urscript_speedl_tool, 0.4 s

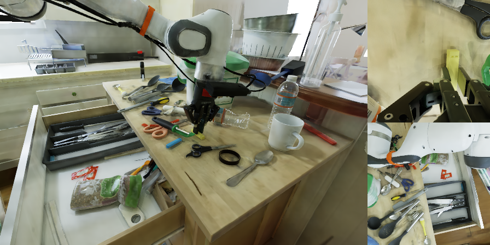R 63 309 529, -9 99 -9, -85 -13 -51, 19. Camera 330, 2 47 88, 100 -4 0

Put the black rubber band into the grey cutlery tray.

speedl(in_tool([-0.001, 0.001, -0.001, 0.00, 0.00, 0.01]), a=5)
rq_move(180)
